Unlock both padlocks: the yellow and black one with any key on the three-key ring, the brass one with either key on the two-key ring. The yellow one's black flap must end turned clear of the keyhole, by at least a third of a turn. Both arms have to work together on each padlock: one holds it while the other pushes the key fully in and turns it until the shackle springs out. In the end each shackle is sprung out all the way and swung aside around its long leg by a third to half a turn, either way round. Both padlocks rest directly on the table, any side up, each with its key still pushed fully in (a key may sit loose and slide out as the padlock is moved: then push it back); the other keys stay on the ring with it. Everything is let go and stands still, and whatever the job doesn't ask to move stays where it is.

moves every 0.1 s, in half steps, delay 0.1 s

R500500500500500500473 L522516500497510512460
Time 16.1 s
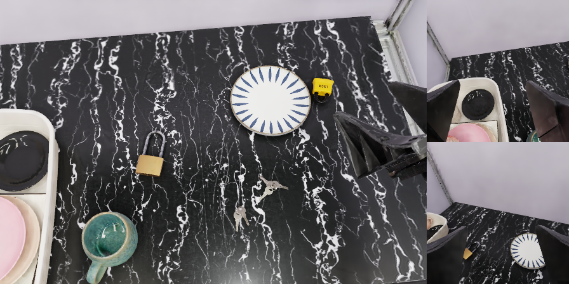C565 R544597313450483585585510552088 L409608298504498600600509496087

R500500500500500500473 L546534500494522524460
R500500500500500500480 L564550500491532533460
L572554499490536539474
L569552496494534542479
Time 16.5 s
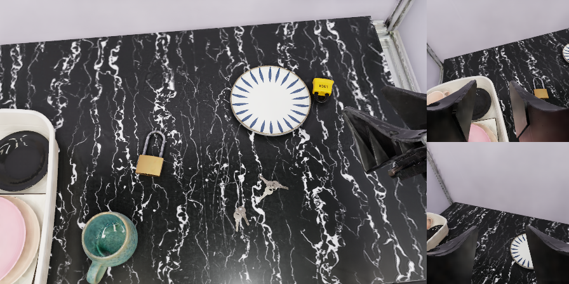C565 R544597313450483585585510552061 L416613299515502599597516485039

L567550496494534544490
L565554496494534546500
L560552498496532546500
L562556502494532546500
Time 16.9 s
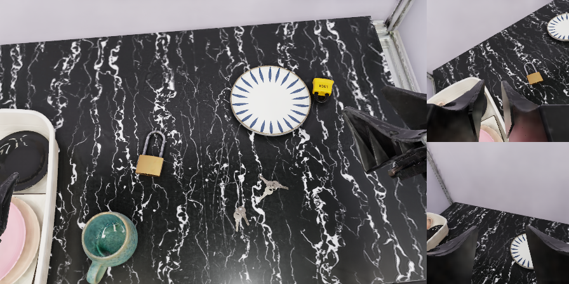C565 R544597313450483585585510552061 L428620298534511593587533464024

L562562504492532545500
L562562506492532545500
L560562504494532546500
L560562502494532546500
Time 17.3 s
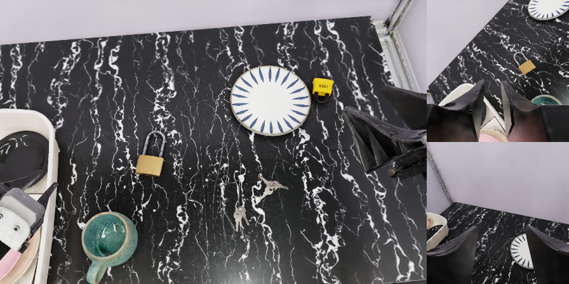C565 R544597313450483585585510552061 L440629298548523585571547447024

L560560502494534544500
L560558502494534544500
L560556502496534544500
L562550500498534542500
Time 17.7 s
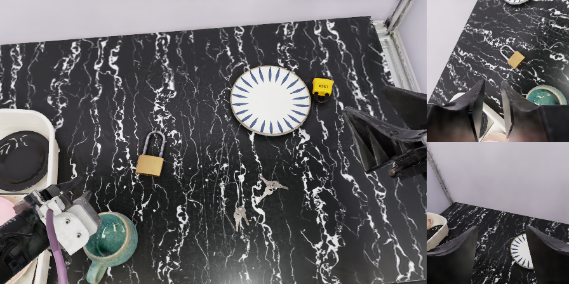C565 R544597313450483585585510552061 L450639299557539573549555433024

L564542500500536542500
L562534502500536540500
L564526502500536538500
L564522502503538536500
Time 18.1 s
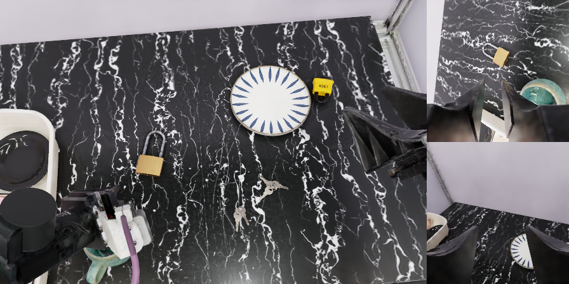C565 R544597313450483585585510552061 L462653299558559556519557420024

L566520500503538534500
L566526502501540536500
L566530502499540536500
L566530502499540536500
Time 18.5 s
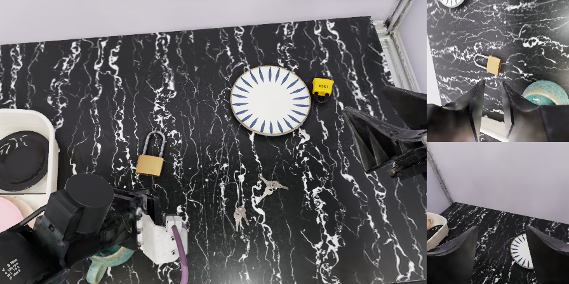C565 R544597313450483585585510552061 L472659299557569545497556417024

L566532498499540536500
L566532498499540536500
L566532498498540538500
L564534498496540538500
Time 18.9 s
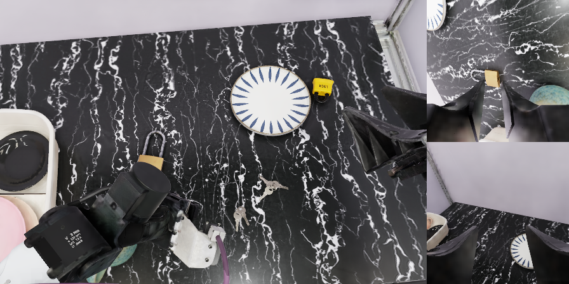C565 R544597313450483585585510552061 L483667299550581531471549418024

L565534496496542538500
L561538494494542538500
L559540493494542540500
L557540491492542541500
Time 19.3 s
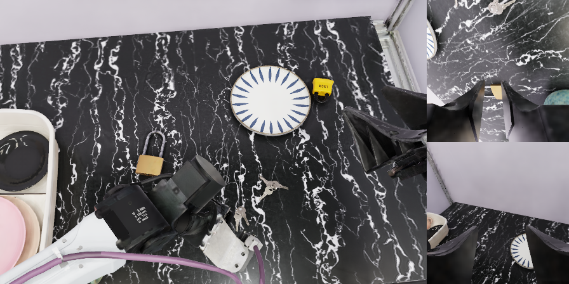C565 R544597313450483585585510552061 L494675299539590519448539424024

L557540491492542541500
L553542489490542541500
L549542487490542543500
L546544484490542545500
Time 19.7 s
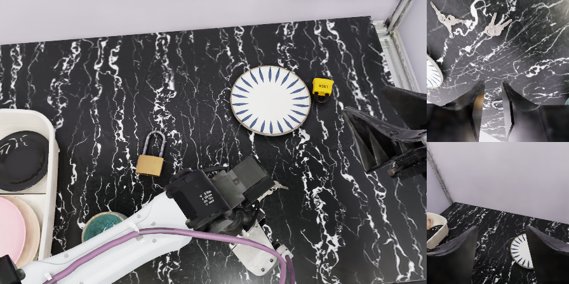C565 R544597313450483585585510552061 L506683300526596509428525435024

L540542484490540543500
L518532480491532537500
L500530480491524529500
L486524481492518523500
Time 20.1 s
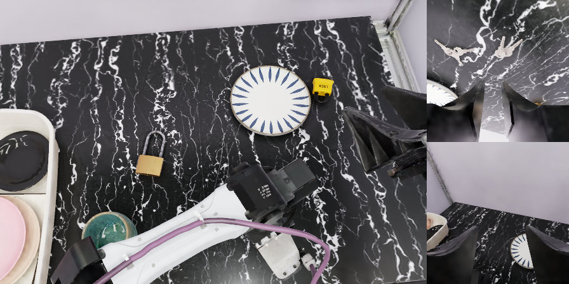C565 R544597313450483585585510552061 L516691301512599503416512447024

L489520485494514518500
L497520488497512516500
L499520488497512514500
L501516486497510512500
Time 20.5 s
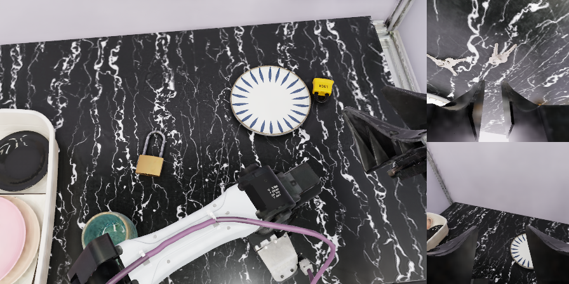C565 R544597313450483585585510552061 L516696300505600501413505451024

L499512486497510510500
L499508488497510510500
L499508490497510508500
L499508490497508508500
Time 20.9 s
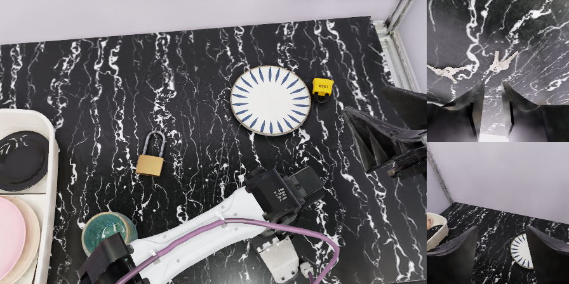C565 R544597313450483585585510552061 L517699300503600500412502453024

L495504487497506508500
L495498489497506508500
L497494490499506506500
L497492490499506506500
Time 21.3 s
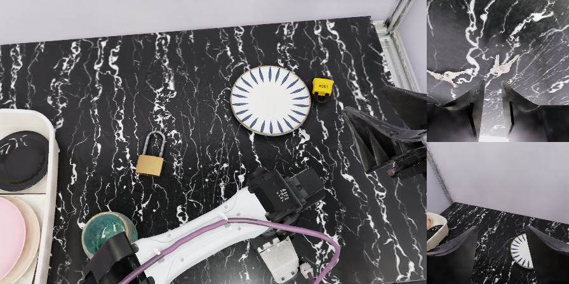C565 R544597313450483585585510552061 L517701300502600500411501454024

L493494487497506506500
L495494487497504506500
L495496491
L496498496
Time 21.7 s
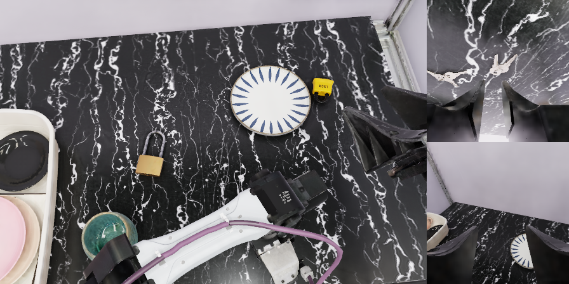C565 R544597313450483585585510552061 L517700299500600500410500456024

L496502500
hold
hold
hold
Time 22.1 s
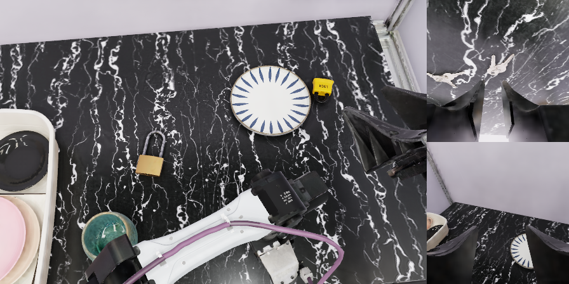C565 R544597313450483585585510552061 L517700298498600499410498456024

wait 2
L498504500500508498500
L496510498500516498500
L494512497500518498500
L494506497502520496500
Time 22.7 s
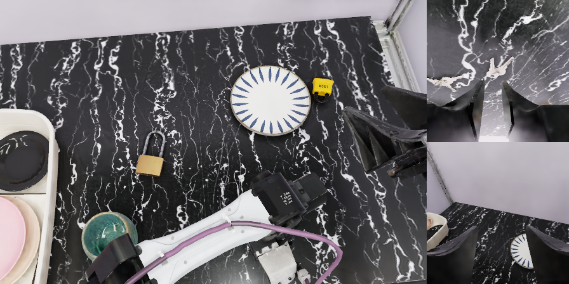C565 R544597313450483585585510552061 L516703298496600498409496460024

L500492500505522490500
L504482502505522488500
L506476505505524488500
L508478505505524486500
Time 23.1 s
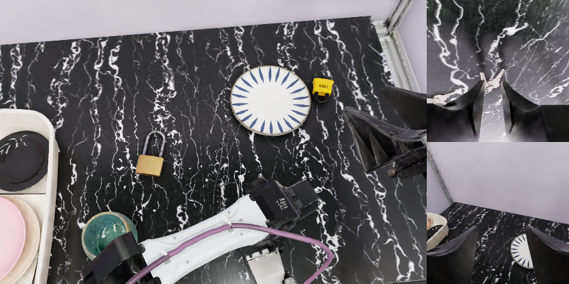C565 R544597313450483585585510552061 L514707296494600496405493469024

L502482504505522490500
L498486502505522490500
L499484506505524490500
L497484506505520490500
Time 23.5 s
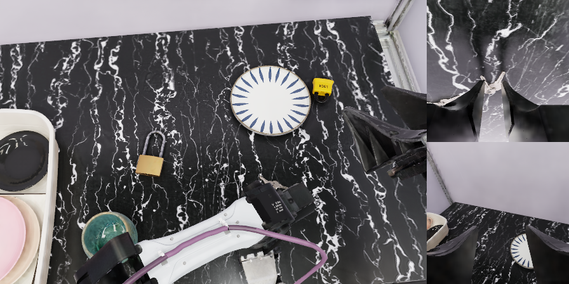C565 R544597313450483585585510552061 L513709296495600497402494479024

L499482506505522488500
L500484504505524488500
L500484504505522490500
L502484502505516490500
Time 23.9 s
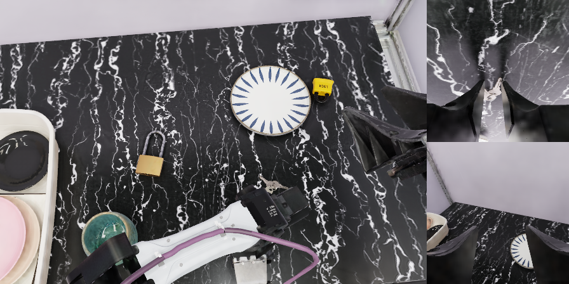C565 R544597313450483585585510552061 L512710295495600497401495490024

L502488500505510490500
L498492498505504492500
L496496498503502492500
L494498497
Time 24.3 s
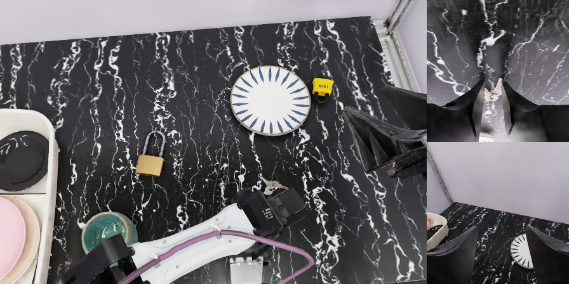C565 R544597313450483585585510552061 L512710295497600499400497495024

L492504495
L491508493
L500500500500500500500
hold
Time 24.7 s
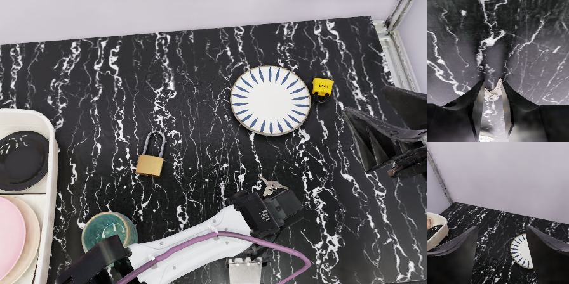C565 R544597313450483585585510552061 L512711295499600500400499495024

hold
hold
L494502497
L496502498
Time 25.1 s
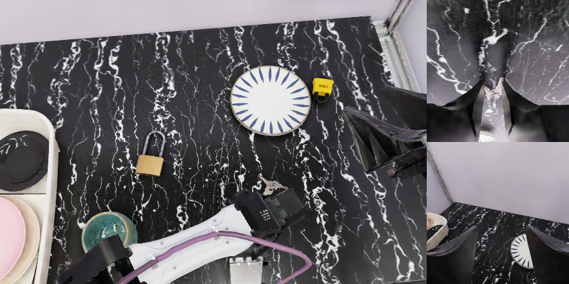C565 R544597313450483585585510552061 L513710295499600500400499495024

hold
hold
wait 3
L496496502500500500493
L492492503500498500493
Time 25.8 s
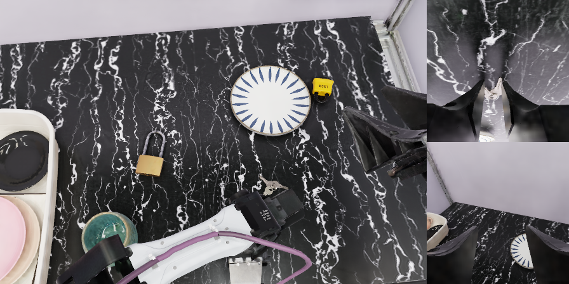C565 R544597313450483585585510552061 L512710295499600500400499495023

L489490505500498500495
L484488504
L482486502
L480486500
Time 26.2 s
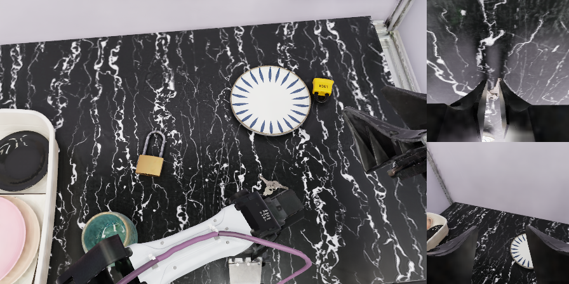C565 R544597313450483585585510552061 L512710295498600499400498495017

L480488500
L480492500
L486494503
L490498503
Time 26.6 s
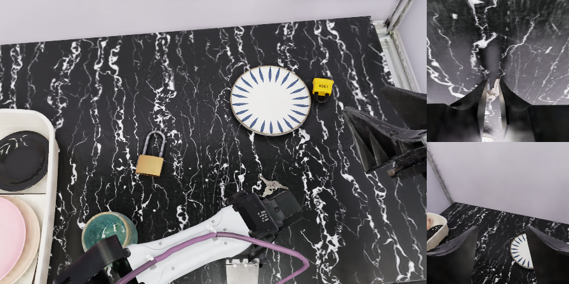C565 R544597313450483585585510552061 L511711294497600499400497496017

L492502503
L492506501
L500500500500500500500
hold
hold
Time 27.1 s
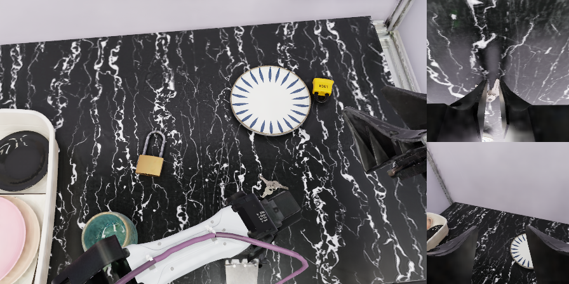C565 R544597313450483585585510552061 L511711294498600499400498496017

hold
L498504504
L498508502
L498508500500500500482
L498508500500500500482
L500508500500500500490
L502510498
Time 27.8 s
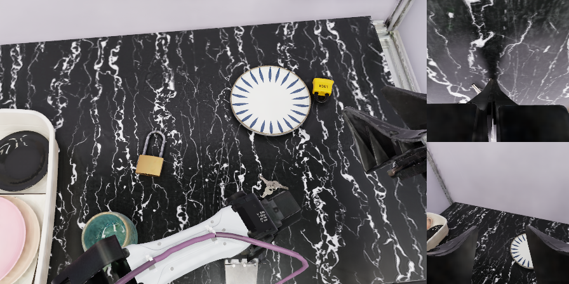C565 R544597313450483585585510552061 L510710294497600500400497496000

L502510498
L502510500
L500498500
L500486498
L500460498
L500436498
L500408498
L502386498
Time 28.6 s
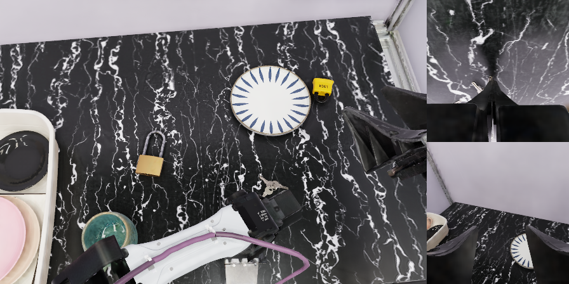C565 R544597313450483585585510552061 L510708294496600500400496496000

L496398496
R494508499498496498500 L493414493503484494500
R490516501496492496500 L489430491507470491500
R486524503495490493500 L491432493511454485500
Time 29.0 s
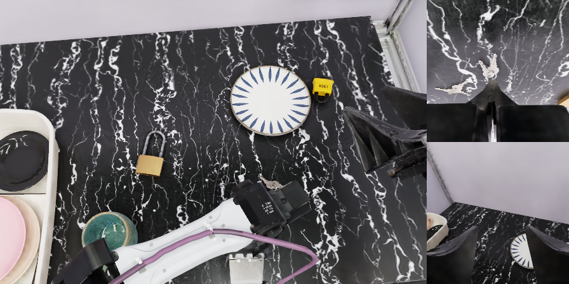C565 R544597313450483585585510552061 L511700295497600500400497493000

R484532504493488491500 L492428495516446481500
R481536506493486491500 L496428500520442480500
R480538504493486491500 L502432502522440480500
R478536502493484491500 L504436500522440478500
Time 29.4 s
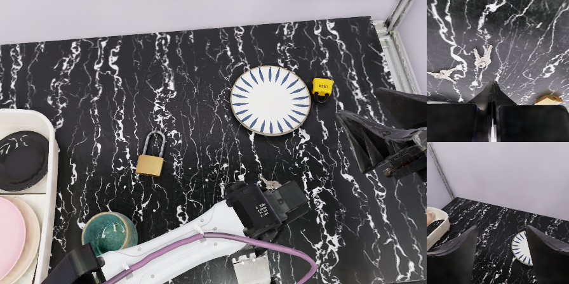C565 R542601314446488583583510555061 L510695295501600505405502469000

R476532502495484489500 L504436502522438478500
R478532500495484489500 L500436502522438476500
R478534502495484489500 L500434504523438474500
R478536500495484491500 L492436503519440470500
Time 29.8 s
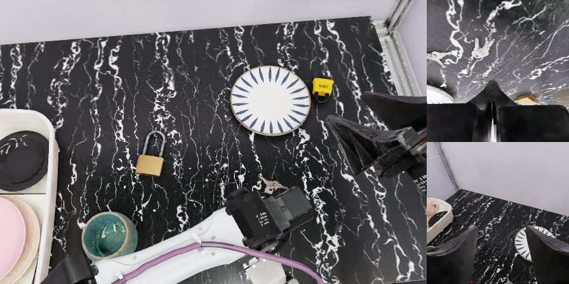C565 R540605314441491580580509560061 L510692295503599511415509449000

R478534500495482491500 L489438505517440465500
R478534500495482489500 L486440505514442461500
R478530500495482489500 L487440509514442459500
R478532498495484489500 L487442511512442457500
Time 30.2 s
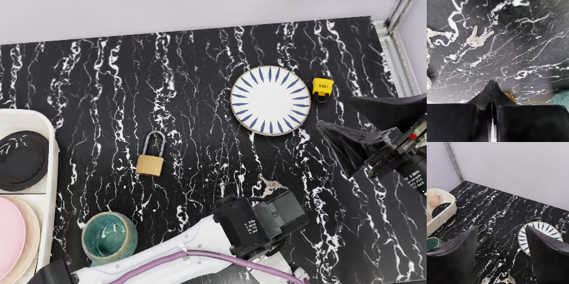C565 R538609315436496577576509564061 L506690294509598517431518430000

R476530496495484491500 L491444513512442455500
R478530496497484492500 L488446517512440455500
R478534498495482491500 L488446517512440455500
R480534498495482489500 L490446517512440455500
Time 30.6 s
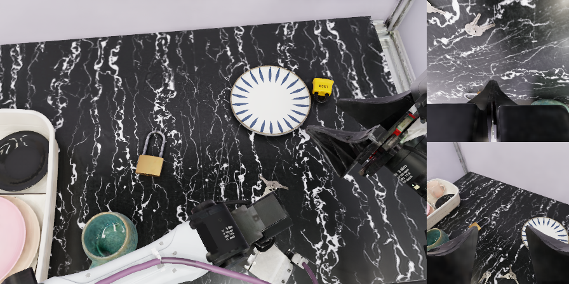C565 R535614316431501573572509568061 L503687293517596522453527416000

R478532496495482489500 L490446517512442453500
R476532496495482489500 L488446517514440453500
R476530494497482492500 L488446519514440453500
R478528496497482492500 L490444519514440453500
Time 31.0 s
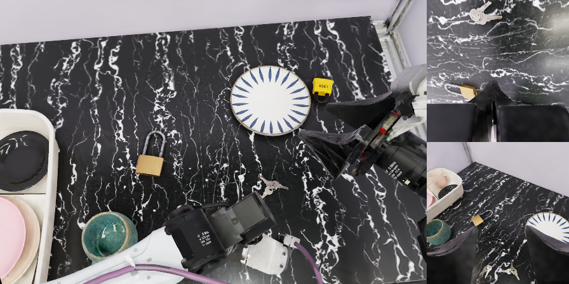C565 R533619317427507568568509573061 L499686293523593529479534408000

R478528496497482492500 L492444521514440453500
R478530496495482491500 L490446521512440453500
R476530494495482491500 L488446521512440453500
R478528494497482492500 L486446521514440453500
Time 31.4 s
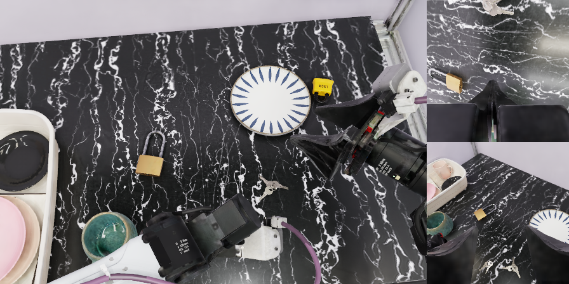C565 R530623318423511563564509576061 L495683293528589537507537407000

R479526492497482492500 L486444521515440451500
R478524494497482492500 L488444521515440451500
R478524494497482492500 L488446521515438451500
R478522494499482492500 L488446523515438451500
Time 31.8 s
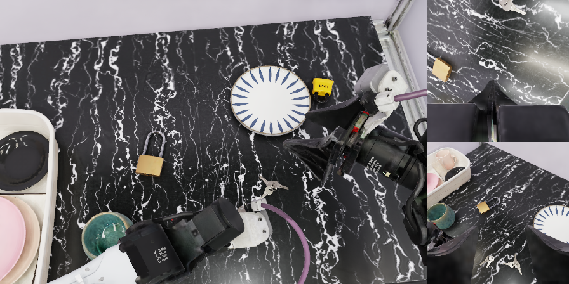C565 R528628318420516558560510580061 L491681293530584546534535413000

R479518492499480494500 L486448523514438453500
R479514492501480494500 L484446523514438453500
R477514492499480494500 L482446522516438453500
R476512494501480494500 L482446522517438451500
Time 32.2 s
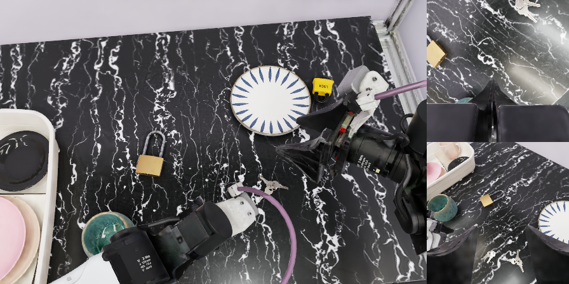C565 R525634319417522551554511583061 L488679293528578556562530427000

R476510494501480494500 L482448522515438451500
R478508494501480494500 L487450527515442447500
R478508494501480494500 L491452533513444445500
R479506492501480494500 L494458538514448441500
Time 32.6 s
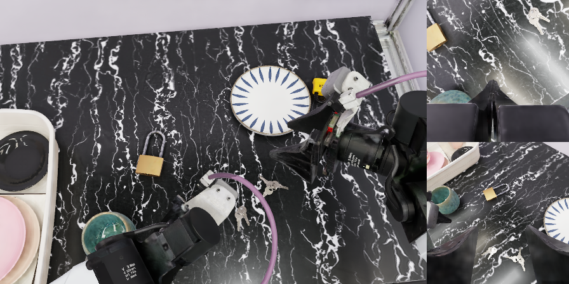C565 R523639319415526545549512586061 L484678294526573563581519445000

R477508492501480494500 L502458542514452437500
R477508492501480494500 L508458543514456435500
R477508492500480496500 L512454543514458433500
R478510494500480496500 L516452544514458431500
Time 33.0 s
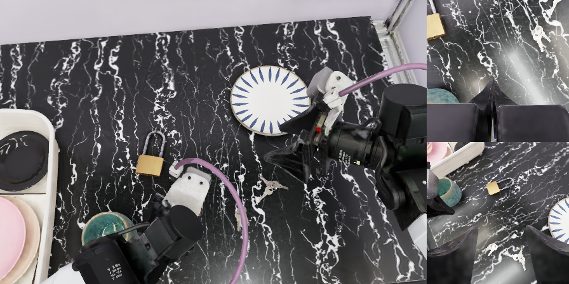C565 R520642319414530540545512588061 L482679297527568568591504460000

R478510494498480496500 L518450544515460429500
R476508494498478496500 L518450544515460429500
R477506492498478496500 L518448544515460429500
R477508490498478498500 L518446544517460429500
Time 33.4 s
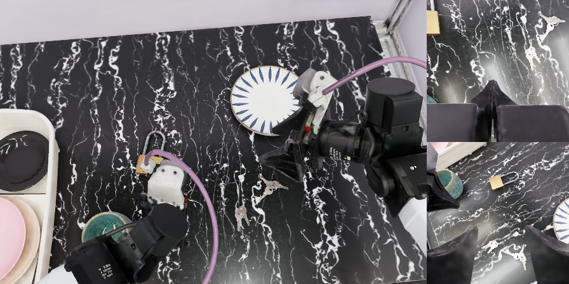C565 R518647320413535534540513591061 L482680300529561573596483476000

R479508490498478498500 L518444544517460429500
R477510490498478498500 L514442543517460429500
R477508492498478498500 L512440547517458427500
R477508490498480498500 L510440547517458429500
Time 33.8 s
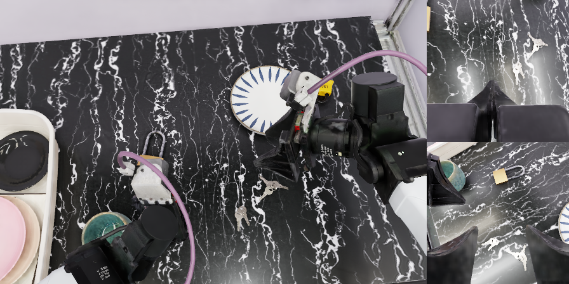C565 R516651320412539527535515593061 L484681303531554578592461491000

R477506490498480498500 L508442547517458429500
R477508492498480500500 L506446547516458431500
R477508492498478500500 L504452547514458431500
R477510492496478500500 L502456546514458433500
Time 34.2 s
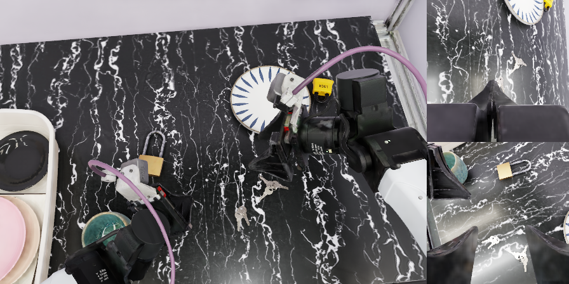C565 R514655321412543520530516594061 L485680307530545584579439504000

R477508492496478500500 L500454546514458433500
R475506490496478500500 L500450546514458433500
R477506490496480500500 L498450544514456431500
R475508488496480500500 L496450544514456431500
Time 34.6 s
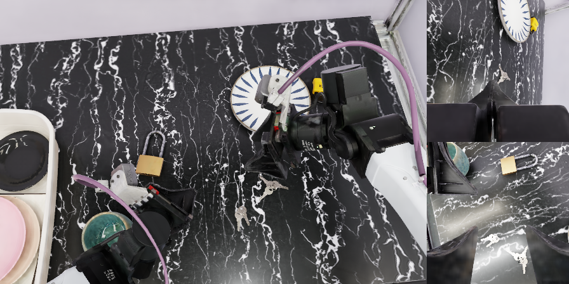C565 R511659321412547513524517596061 L485681311526538589561423515000

R473510489496480500500 L492452541514456431500
R469512489496480500500 L492454539512458433500
R469514491494482501500 L492452537514458433500
R467516491494482501500 L491454537512458433500
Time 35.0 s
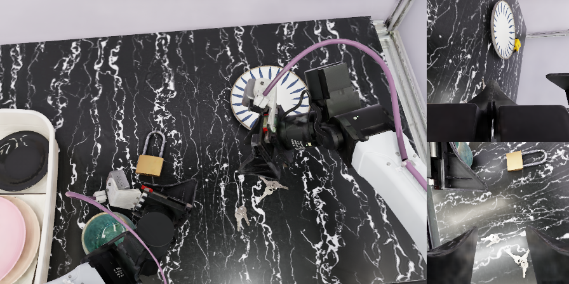C565 R508663321413549506518519596061 L485681315519532593538411524000

R469514493496484500500 L491454537514458433500
R474504494498486502500 L493452528513468445500
R474500494500488502500 L498446520514476459500
R476498496500492504500 L503440514515484469500
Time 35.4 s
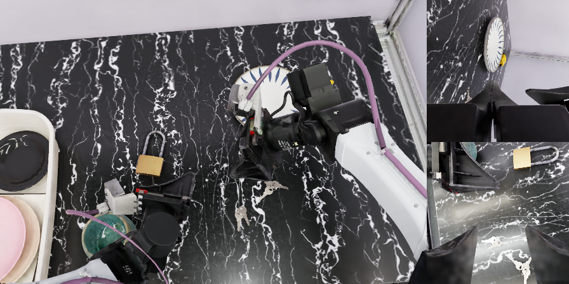C565 R504668321414551500513522597061 L484683319510530595515405528000

R476498496500492504500 L503442512514488477500
R480496498500494504500 L505444511514490481500
R480494502 L505446511514492483500
R480492504 L507450509513494485500
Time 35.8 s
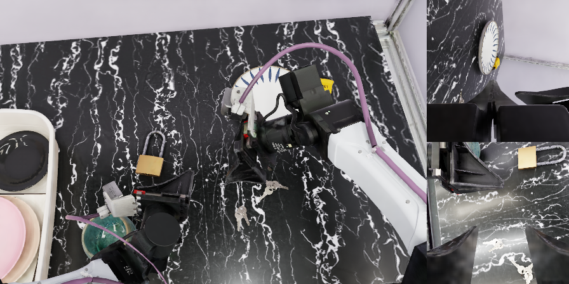C565 R502669319415552496510523597061 L484681320508528596509404527000

R475494506 L505460507511496489500
R474496504 L502472504507498493500
R480498504 L500484502
R486496503 L500492500
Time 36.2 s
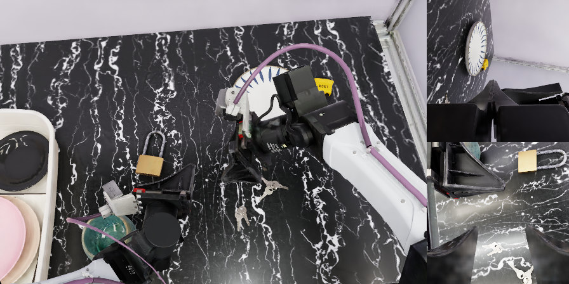C565 R500670320414551496509522597061 L484676321507523597503403522000

R492496503
R494498501 L500504500
R494498499 L500506500
R494498499 L500506500
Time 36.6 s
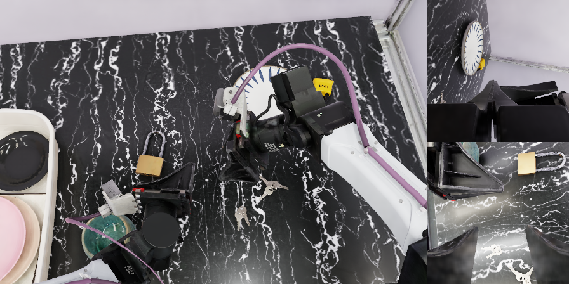C565 R499669320414551497509522597061 L484675321507522597502402522000

R494496499 L500506500
R494498497 L500506500
R496496498 L500506500
R496496498 L500506500
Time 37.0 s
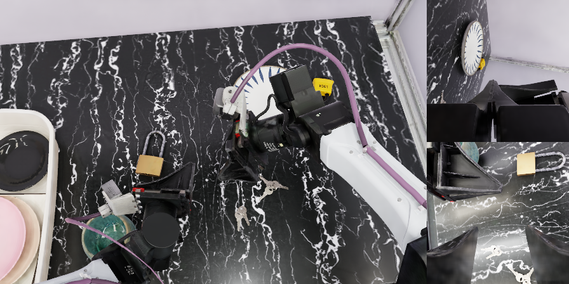C565 R499670320414551497510522597061 L484675321507522597502402522000

R498496498 L500506500
R498494498 L500506498
R498496498 L502506498
R498496498 L502506498
R498496498 L500504500
L500504500
